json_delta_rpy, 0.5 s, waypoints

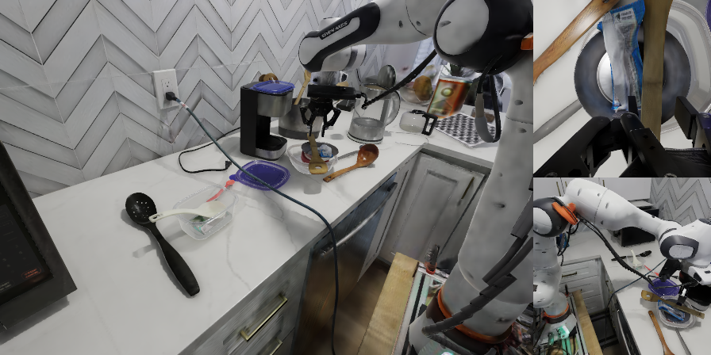R 517 -324 126, -1 1 -100, 84 54 0, 39. Camera 157 495 478, 48 -70 -53, -80 -59 5

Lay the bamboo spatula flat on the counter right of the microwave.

{"arm": {"position": {"x": 11.4, "y": -11.4, "z": -40.5}, "rotation": {"roll": -0.7, "pitch": -0.8, "yaw": 0.8}, "grip": 0.46}}
